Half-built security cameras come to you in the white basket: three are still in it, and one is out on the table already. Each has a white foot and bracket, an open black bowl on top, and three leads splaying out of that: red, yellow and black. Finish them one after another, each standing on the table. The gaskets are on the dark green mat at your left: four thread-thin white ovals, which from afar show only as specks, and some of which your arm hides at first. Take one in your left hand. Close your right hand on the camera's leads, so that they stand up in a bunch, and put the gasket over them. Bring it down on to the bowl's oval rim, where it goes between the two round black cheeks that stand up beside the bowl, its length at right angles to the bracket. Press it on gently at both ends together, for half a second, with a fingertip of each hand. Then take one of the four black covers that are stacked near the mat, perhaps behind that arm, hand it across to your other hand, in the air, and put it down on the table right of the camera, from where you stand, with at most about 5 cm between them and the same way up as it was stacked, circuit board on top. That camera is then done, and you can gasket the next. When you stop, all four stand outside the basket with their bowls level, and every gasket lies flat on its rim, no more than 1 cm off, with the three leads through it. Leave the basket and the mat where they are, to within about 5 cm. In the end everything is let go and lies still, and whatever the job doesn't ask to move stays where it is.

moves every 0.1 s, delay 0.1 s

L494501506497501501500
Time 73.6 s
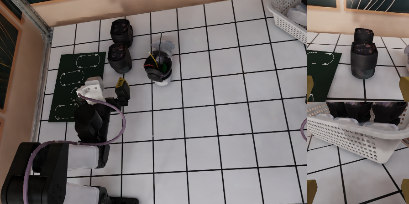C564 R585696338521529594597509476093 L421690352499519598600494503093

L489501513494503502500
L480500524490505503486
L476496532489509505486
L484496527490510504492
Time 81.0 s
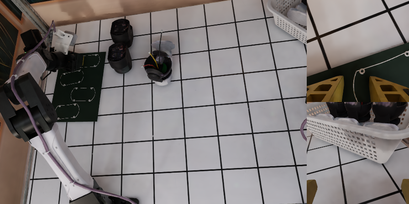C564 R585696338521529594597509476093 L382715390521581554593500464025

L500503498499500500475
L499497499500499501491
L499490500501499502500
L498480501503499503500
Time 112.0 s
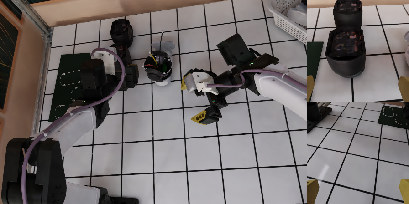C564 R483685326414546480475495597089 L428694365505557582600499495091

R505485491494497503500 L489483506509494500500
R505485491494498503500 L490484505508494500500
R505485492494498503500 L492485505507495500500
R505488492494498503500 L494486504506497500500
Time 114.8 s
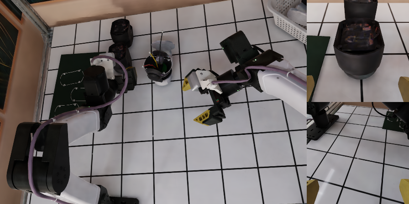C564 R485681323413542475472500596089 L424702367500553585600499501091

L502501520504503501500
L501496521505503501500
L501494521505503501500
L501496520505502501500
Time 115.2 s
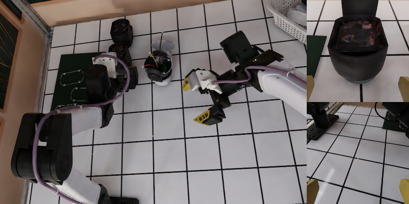C564 R485681323413542475472500596089 L424705370500553585600499500091

L501498519504502501500
L501498519504502501500
L501497517504502501500
L501496514504502501500
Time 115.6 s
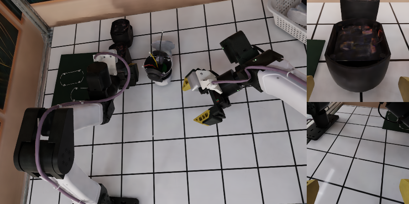C564 R485681323413542475472500596089 L424705372500552585600499500091

L501496511503502501500
L501496510503502501500
L501496510503502501500
L501496510503502501500
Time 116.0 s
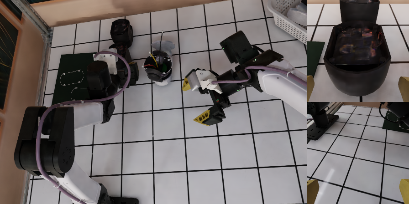C564 R485681323413543475472500596089 L424705373500552585600499500091

L501497509503502500500
L500498506
L500499503
hold
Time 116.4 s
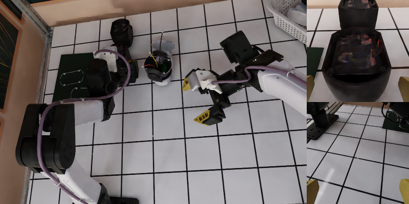C564 R485681323413543475473500596089 L424704376501550587600499499091

hold
hold
hold
hold
L500501499499500500460
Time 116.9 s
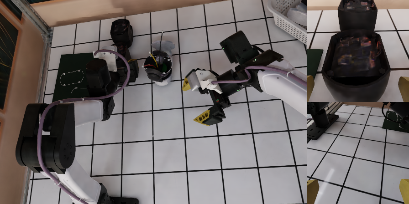C564 R485681323413543475473500596089 L425704376502549587600499498091

L500501499499500500460
L500494500501500500468
L499489500502500500483
L499475501506500500483
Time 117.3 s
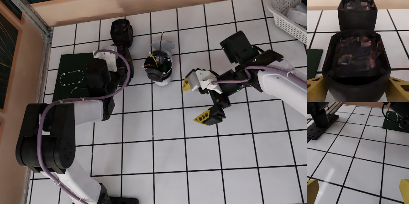C564 R485681323413543475473500596089 L425704376502549587600499498059

L500462502509500500483
L499463488508507500490
L499469472506514500490
L502483456502520500490
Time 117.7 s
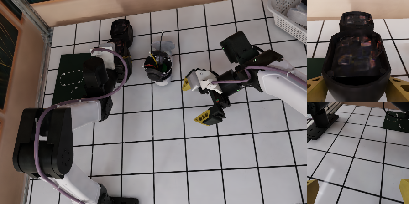C564 R485681323413543475473500596089 L424697376504544590600499496059

L508497447498524501490
L514502458497521501490
L520502457496523501490
L523502453495524501490
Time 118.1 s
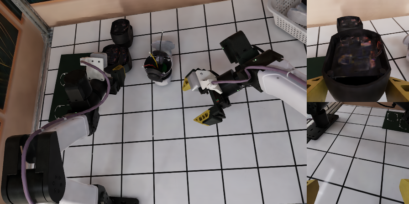C564 R485681323413543475473500596089 L423692365519541589598500479059

L520505456495520501490
L522505454494521500490
L525507451493523500490
L521509454493520500490
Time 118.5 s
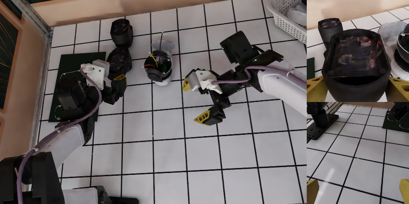C564 R485681323413543475473500596089 L428689356535541584592502461059

L523508451493521500490
L526509448492523501490
L523511452491520500490
L526510450491522500490
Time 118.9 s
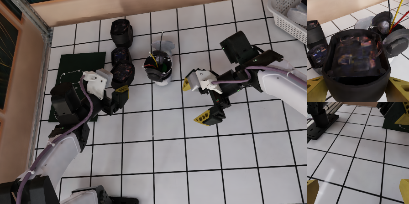C564 R485681323413543475473500596089 L433686347549542576583505444059

L528511447491523500490
L524510453491520499490
L527505452492521499490
L531504451492524500490
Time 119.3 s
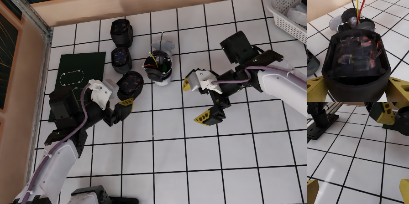C564 R485681323413543475473500596089 L439686337561545565571505430059

L527502458493520499490
L533496460494522499490
L535494461494523499490
L533494464494521499490
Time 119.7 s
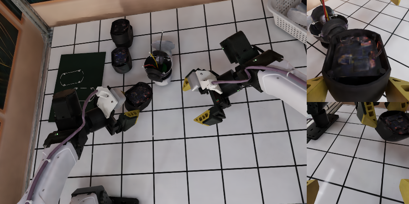C564 R485681323413543475473500596089 L446686329570548552558504419059

L530494468495518499490
L527497471494515499490
L526497474494514499490
L522496477494512498490
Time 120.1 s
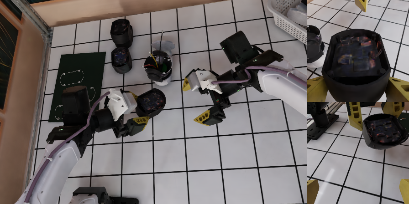C564 R485681323413543475473500596089 L454684324577549540544504410058

L517498480494510498490
L514500480493509498490
L513501481493508499490
L514500481494509499490
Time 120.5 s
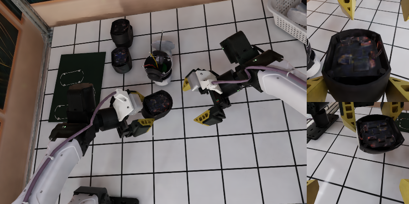C564 R485681323413543475473500596089 L458683322580549535537505407058

L514499481494509499490
L513500481493508499490
L511501482493507499490
L508501483493505498490
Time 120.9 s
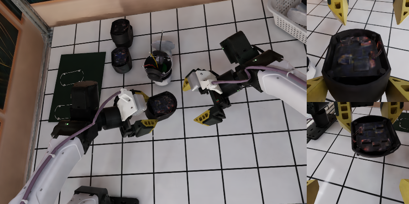C564 R485681323413543475473500596089 L461682321581550531532506405058

L506502484493504498490
L505502484493504498490
L505502484493504498490
L505502484493504499490
L504502486494503499490
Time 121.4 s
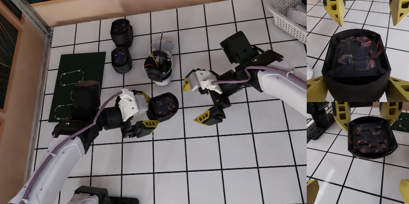C564 R485681323413543475473500596089 L462682320582550528530504405058

L502501490496502499490
L501499494
L500499497
L500499498
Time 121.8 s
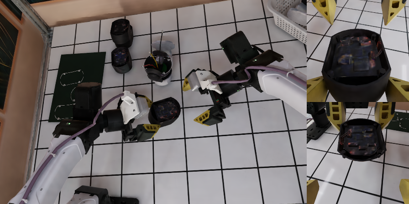C564 R485681323413543475473500596089 L463683317583550524528499404058

hold
hold
hold
hold
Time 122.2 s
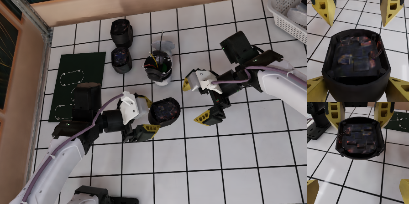C564 R485681323413543475473500596089 L463682317583550524528500404058

hold
R492502498
R485504496
R479504495
R476502495
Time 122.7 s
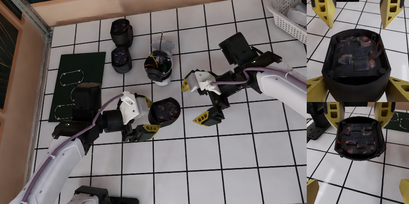C564 R483682323413543475472500596089 L463682317583550524528500404058

R478499498
R483498501
R489498503
R490498502
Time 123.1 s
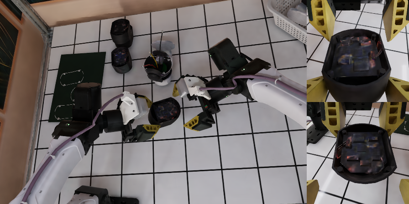C564 R478683320413543474471501596089 L463682317583550524528500404058

R490498501
R488498500
R487499499
R487499500
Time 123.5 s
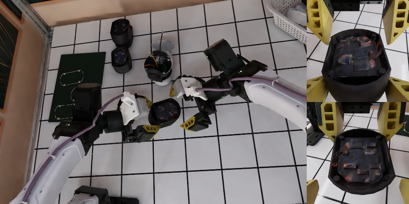C564 R475683320413543474472501596089 L463682317583550524528499404058

R491498501
R494497503
R496497503
R496497503
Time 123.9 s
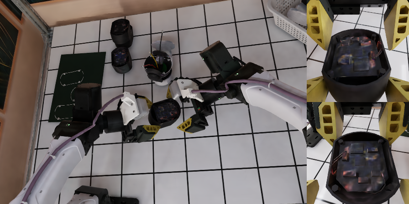C564 R474683319414543474472501596089 L463682317583550524528499404058

R496497503
R496497503
R497497502
R497497502
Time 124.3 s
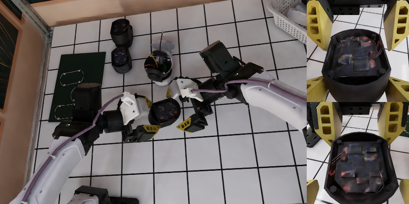C564 R473683320413543475473501596089 L463682317583550524528500404058

R498498501
R499498501
R499498501
R499498501
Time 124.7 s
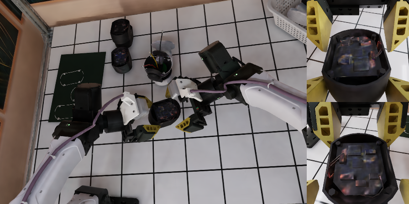C564 R473683320413543475473501596089 L463682317583550524528500404058

R499498501
R499498501
R500498501
R500498501
R499498501
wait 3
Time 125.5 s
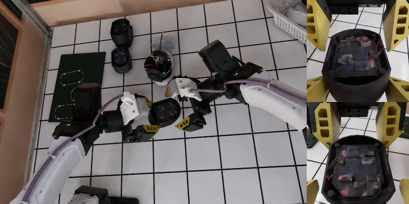C564 R472682320413543476473500596089 L463682317583550524528500404058

hold
hold
R501500499500500500460
R501500499500500501460
R500500499500500501472
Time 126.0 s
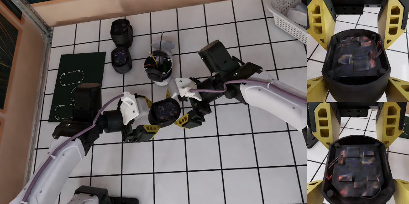C564 R472682320413543476473500596065 L463682317583550524528500404058

R500500499500500500484
R500500499500500500484
R501500499500500500484
L500500500499500500527
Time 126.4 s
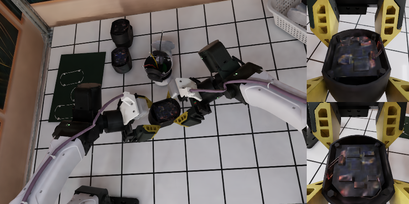C564 R472682320413543476473500596060 L463682317583550524528500404058

L500500500499500500527
L500500500499500500521
hold
hold
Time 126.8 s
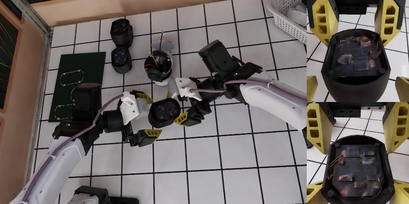C564 R472682320413543476473500596060 L463682317583550524528500404084

hold
L493499498
L485499496
L476498493
L471495490
R509498507500502501490 L471492487500503499500
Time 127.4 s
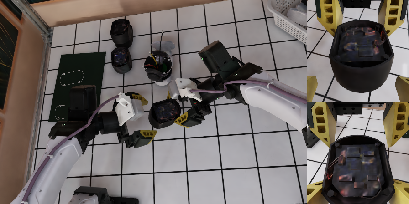C564 R473683320413543475473500596060 L458684317582551526531499405084

R518498514500504501490 L474490485500504498500
R522499527501509501490 L473495495499501499495
R524499539501514501490 L471501505498496500495
R520498540502515501490 L473503511498494501500
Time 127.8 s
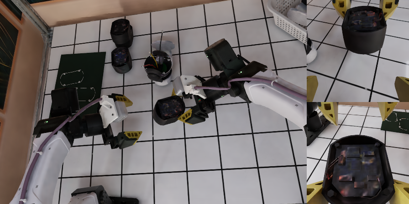C564 R476684324412543479478501597060 L448683317580552529533502406082

R516503540502515501490 L471503517499492502492
R514508540502516501490 L469503521499490503492
R515514542501517501490 L464505525498488504495
R512514533500514500490 L473504518499491503500
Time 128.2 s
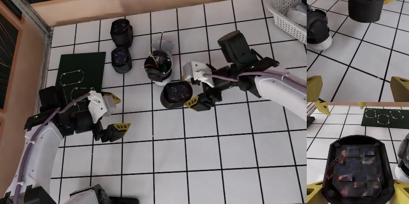C564 R481685335410543493492500600060 L438685322576554536543501410073

R512517535500514500490 L472504521499491504492
R512520537500515500490 L468505525500489505493
R515524543501518500490 L461506532500486506500
R513521535500514500490 L469505525500489505500
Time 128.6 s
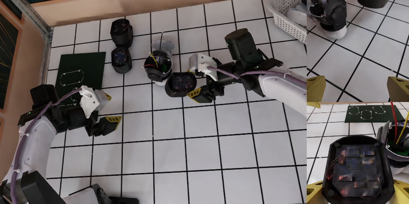C564 R484689343409542505505500600060 L430687328570557542551501414066

R513520535501515500490 L468504526499488505492
R512518537502515500490 L465505528499487505492
R514522542502517500490 L458506533498484505500
R513519535501514500490 L466505526499488504500
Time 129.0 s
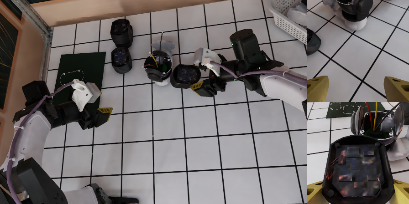C564 R487694352411543516518501598060 L422689334563561549560502420059

R510521530502512500490 L466505526499487504493
R505520526503509501490 L463505528499486504493
R502524525503508501490 L457506533498484505500
R502521520502507500490 L464504526499487504500
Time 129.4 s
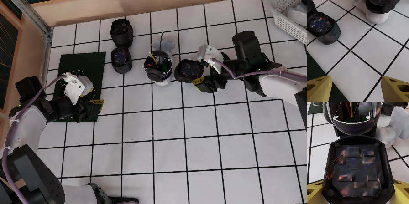C564 R489701358413543524527502596060 L413691341555563554569503427052

R501517517503505500490 L463504526498487504492
R499511515504504501490 L461505527498486504492
R498513514504503501490 L455507533497483505495
R499513513503503501490 L464506525498486504500
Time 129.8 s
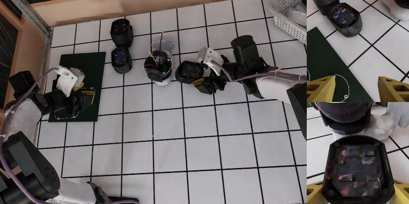C564 R489707360414544526530502595060 L404693348547566558576504435045

R500512512503503500490 L463506525498486504492
R500509512504502500490 L459506527498485504493
R500509512504502501490 L452507532497483504500
R501508511504502501490 L461506525498486504500
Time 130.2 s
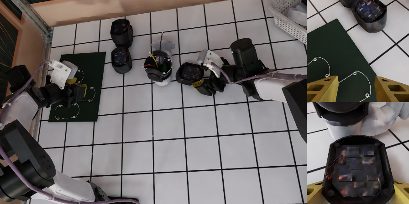C564 R489711361414544527531503595060 L395696355538570561583504444038

R501505511504502500490 L461506524498486504492
R501503510503502500490 L459507525497485504492
R501503509503502500490 L452508531497483504500
R501503509503502500490 L460506523498485504500
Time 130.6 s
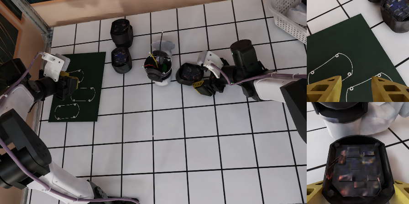C564 R489712361414543527531502595060 L387698362529572563588505453030

R501503509503502500490 L462506520498486503494
R501502508 L465506518498487503494
R501502506 L463506521498487503500
R501502504 L466507517498488503500
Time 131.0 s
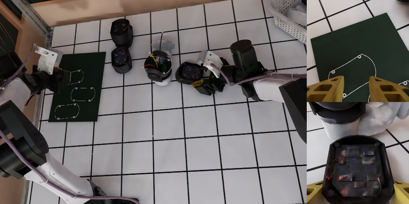C564 R488712362414542529532500595060 L379699368521574563593506463025

R501502503 L471505513498490502500
R501503501 L473505511498491502500
R500502500 L475504510499492502500
R500502499 L477506508498492501500
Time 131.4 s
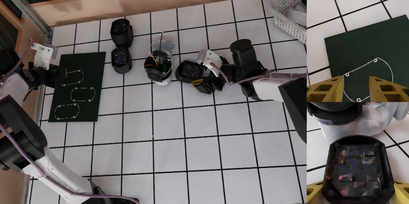C564 R488712363414542530532499595060 L374700372516575564595507469025

R501502499 L479506506498492501500
R501502499 L478506507498493501500
R501502499 L478506506498493501500
R500502499 L479506505498493501500
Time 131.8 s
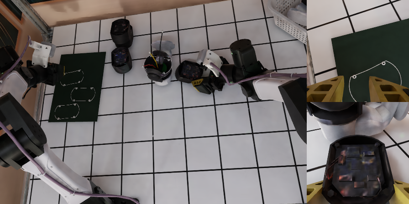C564 R488712363414542530532499595060 L371700374513576564596507472025

R500502499 L483506502498494501500
R500502499 L485506500498495501500
R501502499 L486506500498496501500
R501502499 L487506501498496501500
